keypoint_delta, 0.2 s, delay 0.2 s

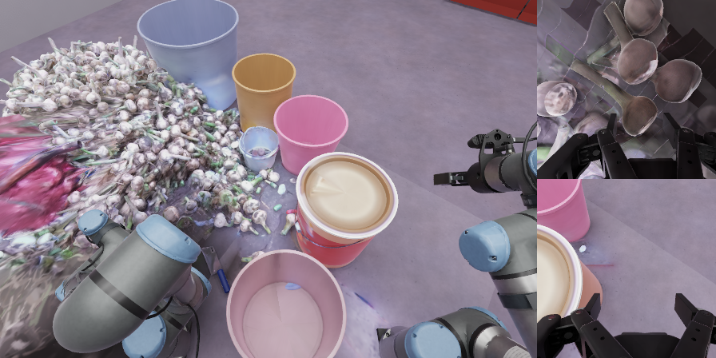R 493 647 442, 2 87 50, 100 -1 -2, 87. L -514 1046 371, 0 100 0, 2 0 -100, 58. Camera 1083, -1 82 57, 100 1 0

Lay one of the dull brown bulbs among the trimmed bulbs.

L500517499500500505501500496
